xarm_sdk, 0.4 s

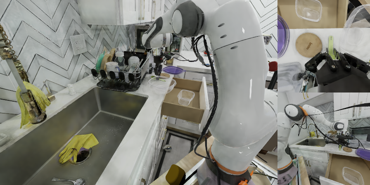R 608 -217 19, -15 4 -99, -53 84 11, 28. Camera -62 405 425, 72 -48 -51, -55 -83 0
arm.set_servo_cartesian([608.2, -216.6, 18.6, 173.4, -5.7, -147.4])
arm.set_gripper_position(269)

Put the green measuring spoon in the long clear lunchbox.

arm.set_servo_cartesian([605.3, -216.6, 13.0, 174.1, -5.1, -147.8])
arm.set_gripper_position(267)
